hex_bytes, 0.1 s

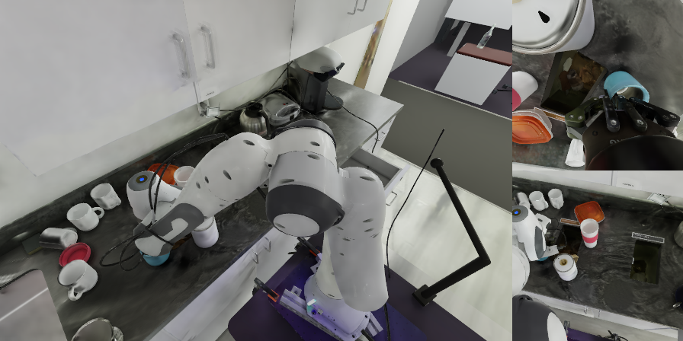R -344 794 408, -17 98 4, -27 -1 -96, 13. Camera 862, 0 73 68, 100 0 0

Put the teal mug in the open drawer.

80080080080D80B7FFFFF
